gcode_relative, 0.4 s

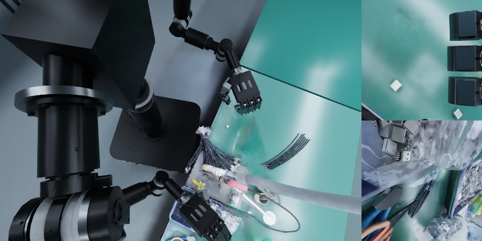R 413 -491 56, 9 -47 -88, -29 83 -48, 110, tips -112 -44 143, -156 -167 132, -131 -189 131, -105 -208 124. L 453 89 103, 0 12 -99, 93 -38 -5, 31, tips -112 68 129, -100 102 127, -78 123 128, -54 140 120. Base. Camera 253 -316 920, -6 31 -95, 98 19 0

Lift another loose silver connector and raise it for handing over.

T1 G91 G1 X-0.8 Y20.3 Z0.2 A0.4 B-0.6 C23.0 S109.8
T2 G91 G1 X0.0 Y0.0 Z0.0 A0.0 B0.0 C0.0 S30.4
M100 (base) 0.0 -0.1 0.0
